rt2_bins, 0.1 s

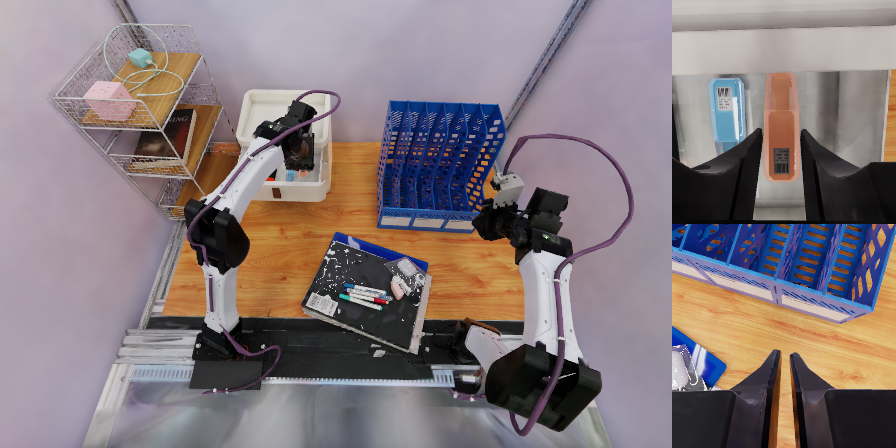R 294 -348 195, 78 21 -58, 26 -97 -1, 8. L 479 126 199, 61 -4 -79, -4 -100 1, 25. Camera -114 11 860, 51 2 -86, 2 -100 -1

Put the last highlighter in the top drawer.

0 128 128 128 128 128 128 235 125 130 125 129 129 129 254
